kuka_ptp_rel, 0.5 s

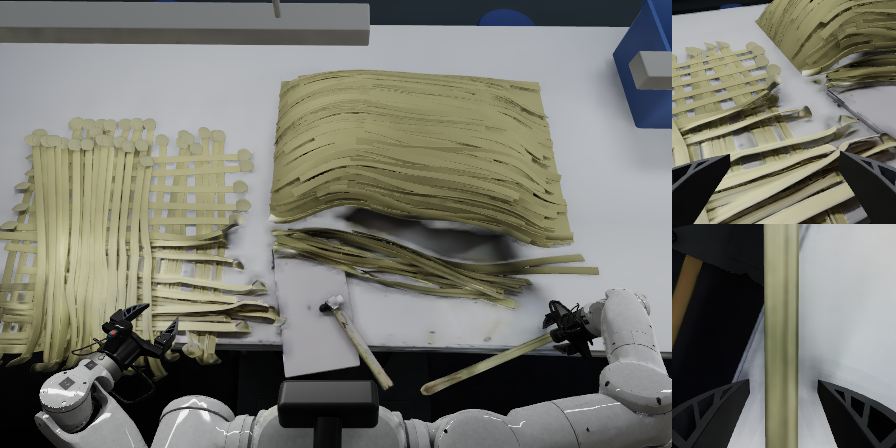R joints -5 -10 -46 -57 -4 -46 38, 252 -595 13, -6 16 -99, 93 37 0, 50. L joints 121 -80 -153 -121 1 28 -83, 259 412 191, 76 -32 -57, -39 -92 -1, 90. Camera 56 -13 1200, 40 1 -92, 1 -100 -1

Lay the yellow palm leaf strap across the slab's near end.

R: PTP_REL {A1 -0.25, A2 -0.21, A3 -0.08, A4 0.20, A5 0.09, A6 0.03, A7 -0.25}
R: GRIP(0.0)
